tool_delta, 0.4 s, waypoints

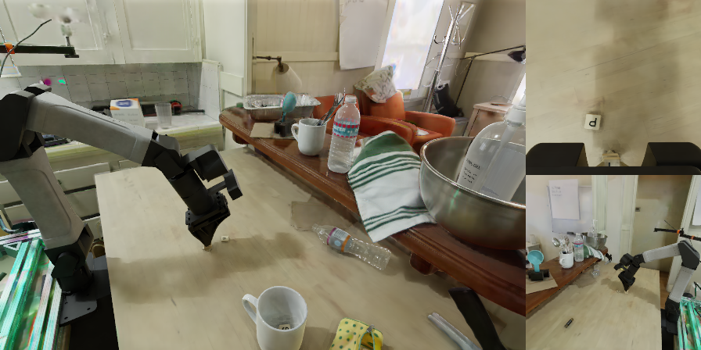R -130 458 514, 41 91 10, 25 0 -97, 15. Camera 488, 1 47 88, 100 -3 0

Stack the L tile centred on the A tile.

R500500500500500500520
